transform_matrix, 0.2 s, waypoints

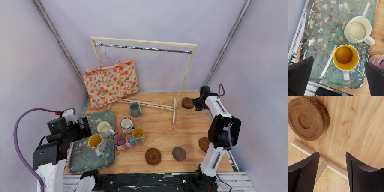R 475 -398 120, 39 -25 -89, -92 -18 -35, 48. L 213 364 281, 72 21 -66, 28 -96 0, 90. Camera -55 1 873, 66 1 -75, -1 -100 -3
right matrix: 0.075 -0.919 0.386 0.475 -0.952 -0.181 -0.245 -0.398 0.295 -0.349 -0.889 0.120; gripper: 0.048
left matrix: 0.633 0.275 0.723 0.213 0.182 -0.961 0.206 0.364 0.752 0.001 -0.659 0.281; gripper: 0.090

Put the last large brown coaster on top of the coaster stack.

right matrix: -0.042 -0.921 0.386 0.429 -0.960 -0.070 -0.271 -0.393 0.277 -0.382 -0.881 0.145
left matrix: 0.634 0.274 0.723 0.213 0.181 -0.962 0.206 0.364 0.752 0.001 -0.659 0.281
